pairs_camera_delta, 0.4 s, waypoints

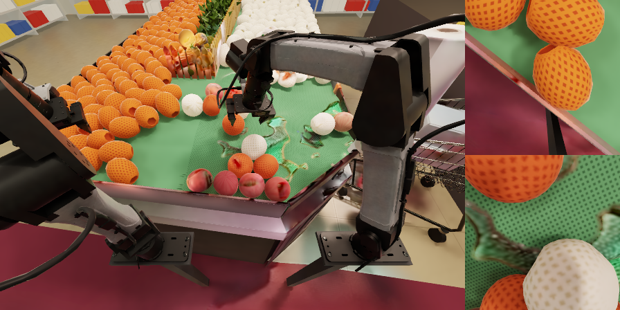R 46 -110 607, -11 45 89, 98 -9 16, 94. L -417 -49 472, -9 41 91, 87 -41 27, 94. Camera 511, -4 -63 -78

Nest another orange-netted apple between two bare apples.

R: position x=-41 y=-60 z=+31 rotation rx=+7.3 ry=+1.3 rz=-5.4 grip=+1 | L: position x=+0 y=+0 z=+0 rotation rx=+0.1 ry=+0.0 rz=+0.1
